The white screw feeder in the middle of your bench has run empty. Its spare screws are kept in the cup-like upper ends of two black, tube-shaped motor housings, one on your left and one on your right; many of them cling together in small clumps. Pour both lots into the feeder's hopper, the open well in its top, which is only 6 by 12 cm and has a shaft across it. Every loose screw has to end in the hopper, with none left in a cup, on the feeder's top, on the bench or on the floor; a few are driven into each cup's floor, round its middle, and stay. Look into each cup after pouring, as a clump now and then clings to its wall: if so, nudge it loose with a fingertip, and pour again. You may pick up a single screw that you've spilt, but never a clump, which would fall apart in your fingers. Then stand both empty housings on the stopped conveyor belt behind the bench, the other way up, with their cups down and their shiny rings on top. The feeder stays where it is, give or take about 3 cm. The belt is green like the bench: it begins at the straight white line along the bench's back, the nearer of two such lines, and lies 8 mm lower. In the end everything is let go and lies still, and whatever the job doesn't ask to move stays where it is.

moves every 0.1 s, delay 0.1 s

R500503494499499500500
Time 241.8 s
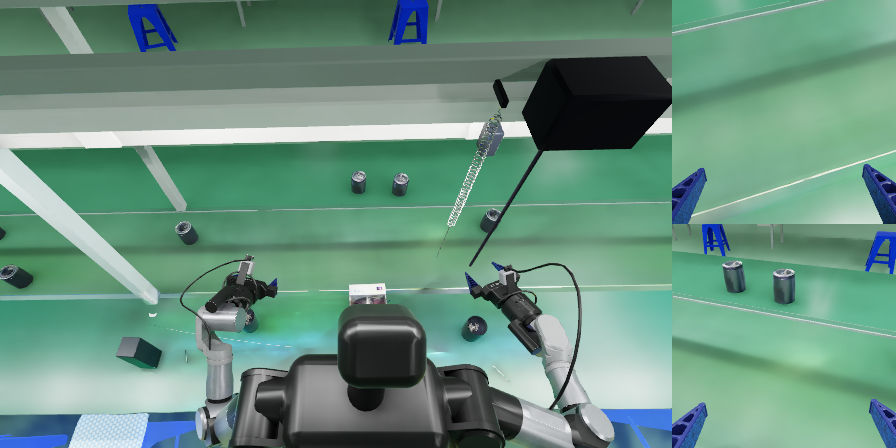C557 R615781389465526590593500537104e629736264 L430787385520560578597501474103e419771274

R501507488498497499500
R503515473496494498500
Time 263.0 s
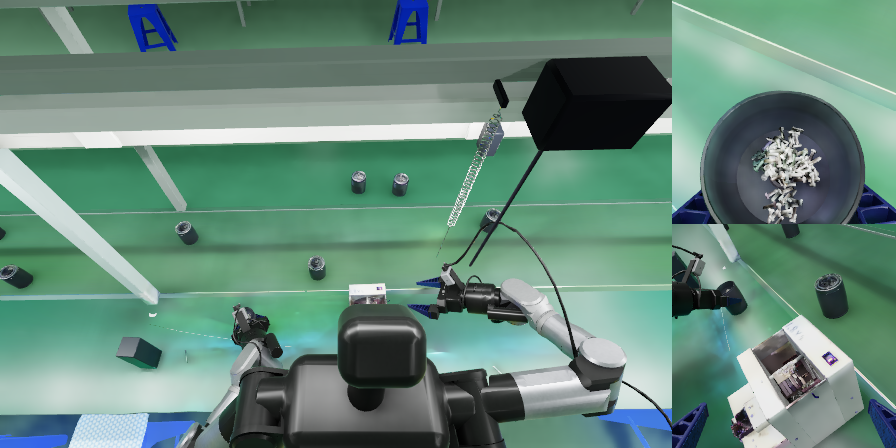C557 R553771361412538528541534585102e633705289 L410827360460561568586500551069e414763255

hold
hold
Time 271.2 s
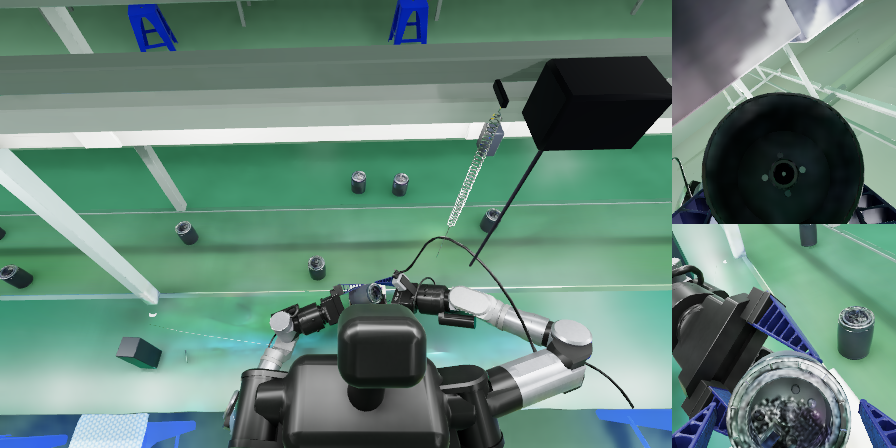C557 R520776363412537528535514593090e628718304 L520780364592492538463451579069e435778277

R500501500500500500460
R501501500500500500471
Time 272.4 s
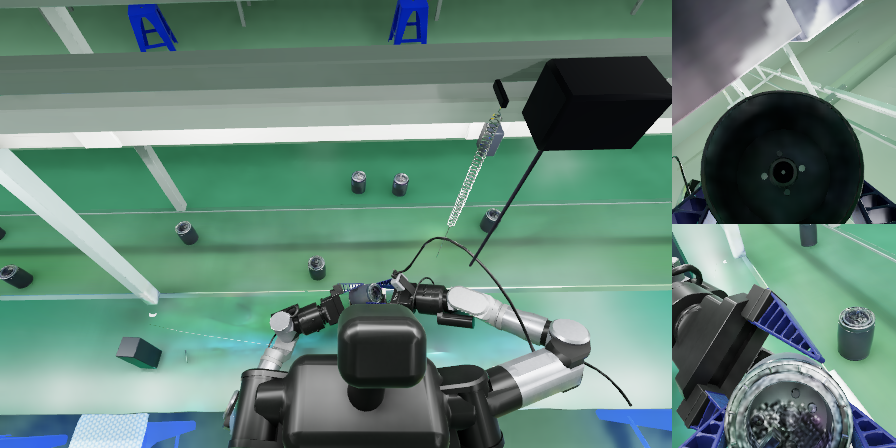C557 R520777363411537528535514593069e628719304 L520780364592492538463451579082e435778277

R508496502499498503490 L500500500
R519492507498498505490 L500499500
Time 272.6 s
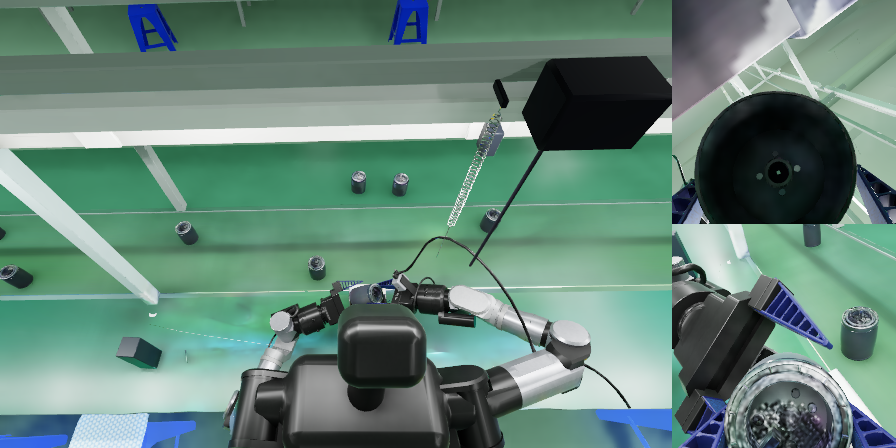C557 R521776363410536526533515593069e628720303 L520780364592492538463451579092e435778277

R526490510497496508490 L499497500e492497503
R531490513496496509490 L500497500e491497503
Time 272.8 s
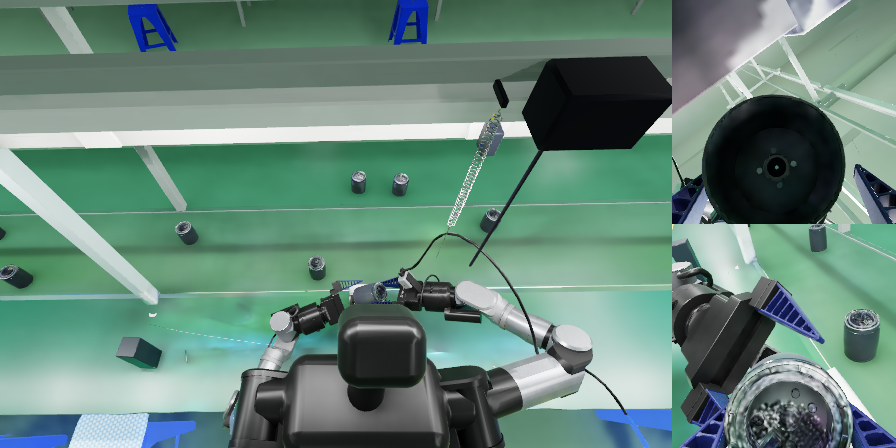C557 R525775364408533522529518594069e628722301 L520780364592492538462451579092e434778277

R531489513496497508490 L501497499
R523492511498498506490 L501497499
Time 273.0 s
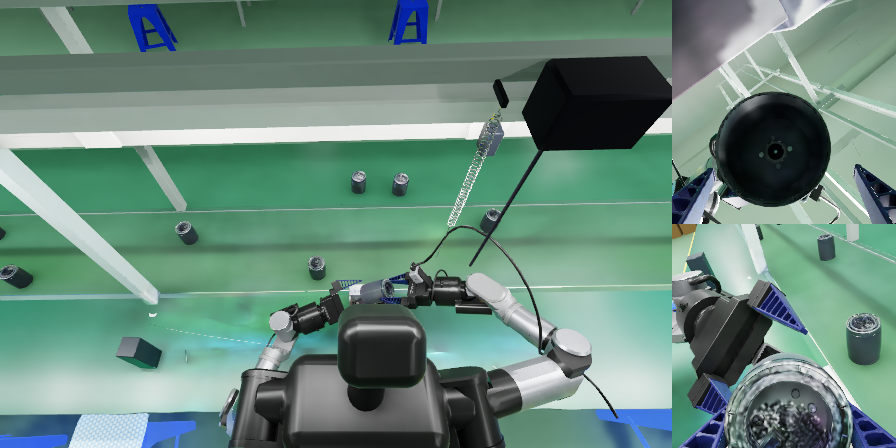C557 R531773366405527518525523594069e628725300 L520779364592492538463451579092e433777278

R514494508499499504490
R506497504
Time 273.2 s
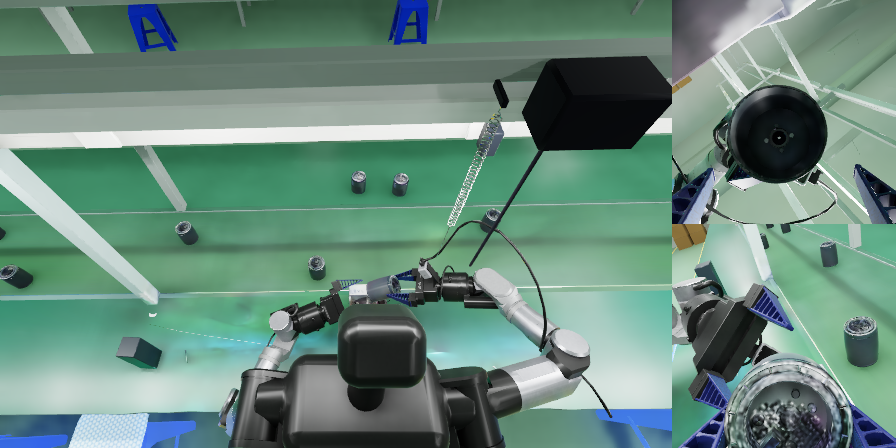C557 R535772368404524516522526594069e628726301 L520779364592492538463451579092e432777278

R502497502
R499497500
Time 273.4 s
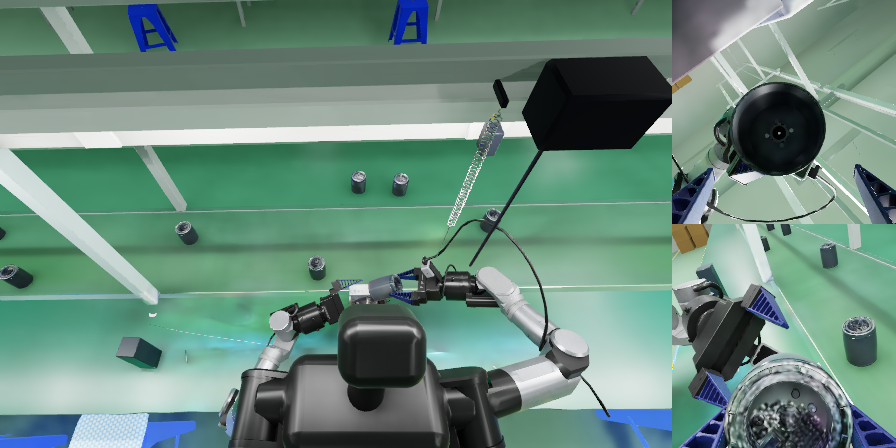C557 R536772368404524516522526594069e628727301 L520779364592492538463451579092e432777278

R499497500
R499497501
R500497501
R500498501
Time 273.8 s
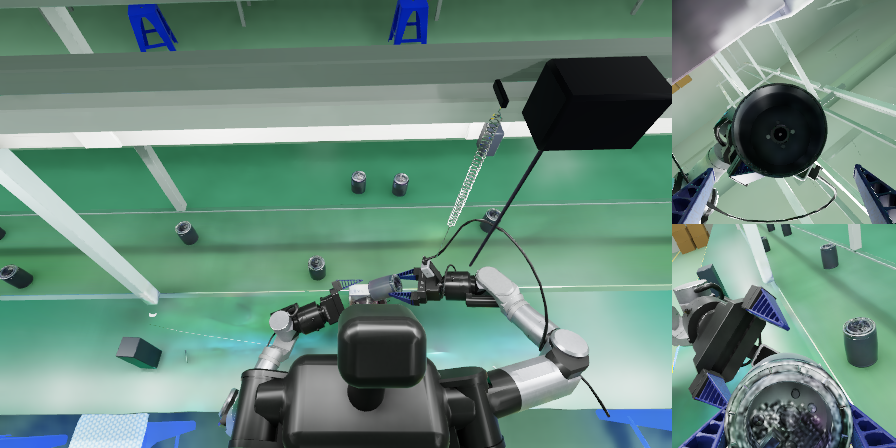C557 R536771368404523516522526594069e628727301 L520779364592492538463451579092e432777278

hold
hold
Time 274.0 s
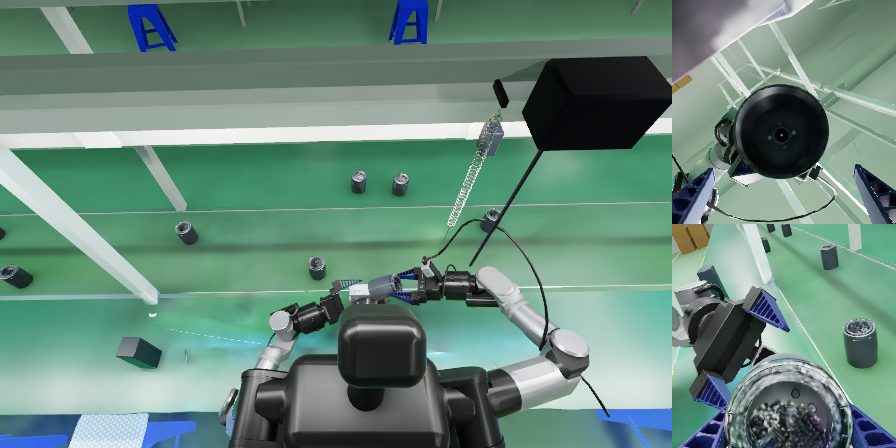C557 R536771368404523516522526594069e628727301 L520779364592492538463451579092e432777278

hold
R505501502499501497490 L495498499502500502500
R509503505498503495490 L491496497504500504500
R520506511497506489490 L480492495509501509500
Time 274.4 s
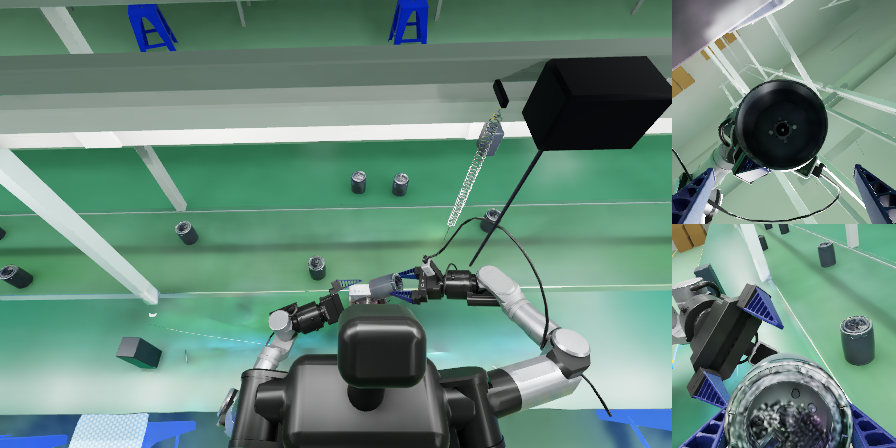C557 R537771369405526517524527593069e628725301 L519778364592493538464449578092e431776278

R529509515495508483490 L471489493512501514500
R537510521495509479490 L467488494516501517500
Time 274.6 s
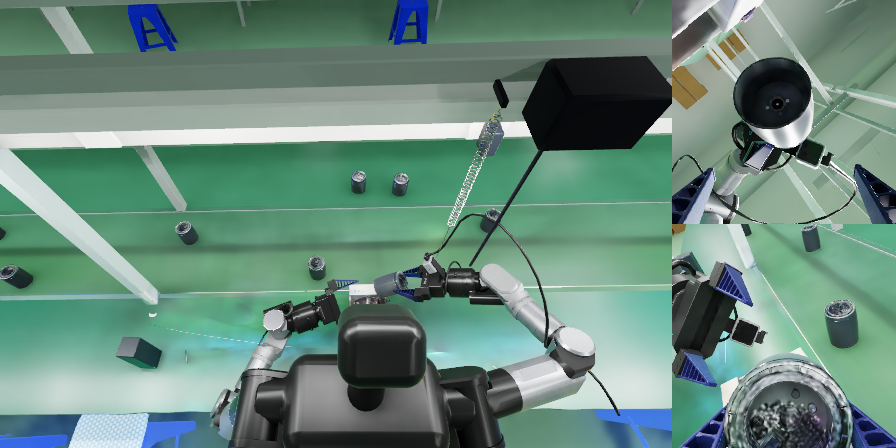C557 R542773372409535521532527591069e629720301 L515776362593498537469441575092e425774277

R540513523494510477490 L468489494518502519500
R536521529495511478490 L470491497519502520500
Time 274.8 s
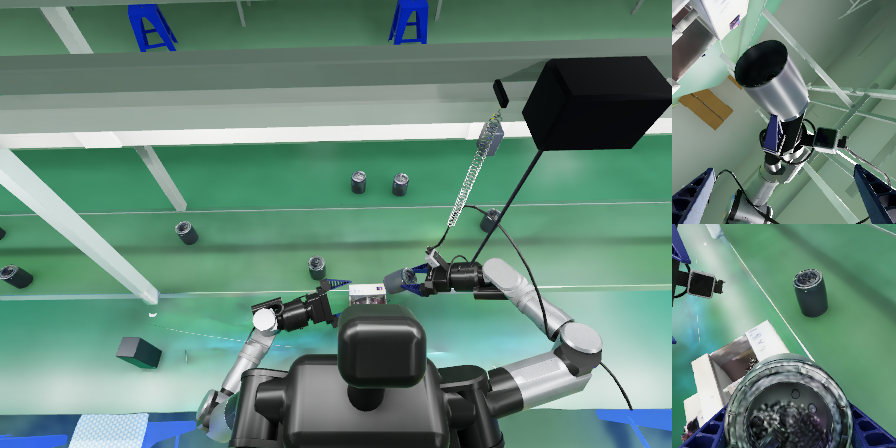C557 R550775377418551526543525587069e629714302 L508774361593507536479429567092e418770276

R530527533496510480490 L472493498519502520500
R521537535495508483490 L473494499519503520506
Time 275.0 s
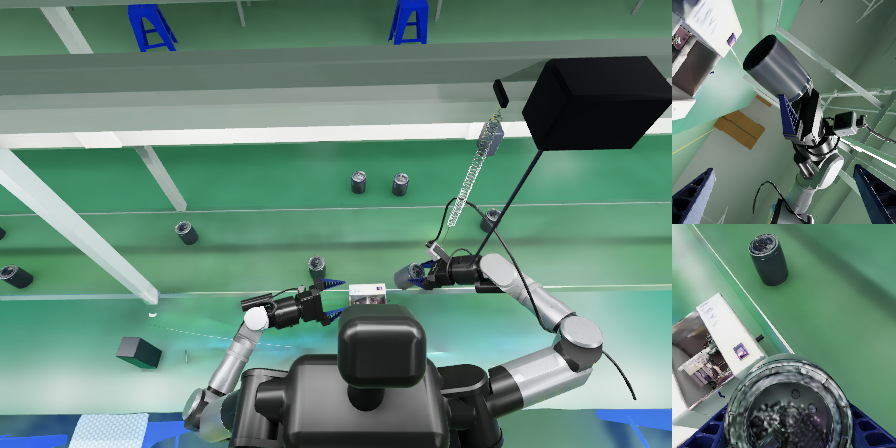C557 R558780384430564530553520582069e628711305 L502772361592516536492418557092e411765277

R516543539496507484490 L474494500519503521506
R514548540496508484490 L474494500518502521506
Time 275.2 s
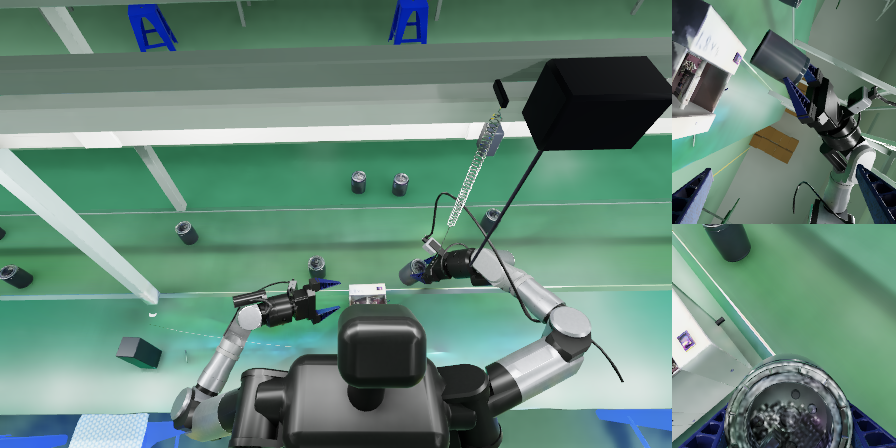C557 R562789392440573532560515578069e624713312 L496771360589526537507411545096e405760277

R515547540495508484490 L474494500518502520500
R514546537495507485490 L476495500517502517500e487483493
